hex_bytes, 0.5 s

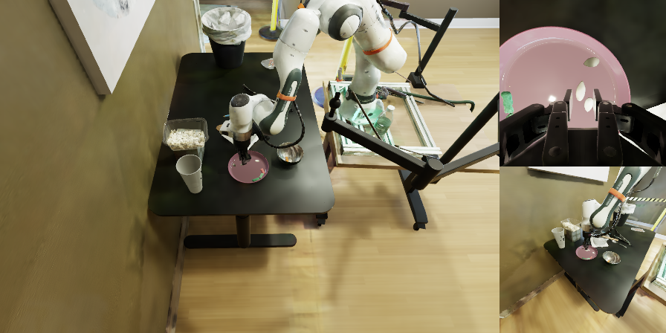R -30 1004 788, 2 100 -2, -41 2 91, 29. Camera 1037, 0 80 60, 100 0 0

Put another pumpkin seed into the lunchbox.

7FE7FA809800800800AB4
